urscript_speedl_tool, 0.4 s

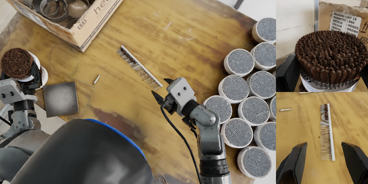R 65 633 151, -63 46 63, 71 2 70, 48. L -321 588 198, -23 5 97, 97 -3 23, 70. Camera 700, 0 98 21, 100 0 0

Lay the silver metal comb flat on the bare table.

speedl(in_tool([-0.001, 0.000, 0.000, 0.00, -0.01, -0.01]), a=5) # right
rq_move(107) # right
speedl(in_tool([-0.004, -0.001, 0.000, 0.01, 0.00, 0.00]), a=5) # left
rq_move(164) # left
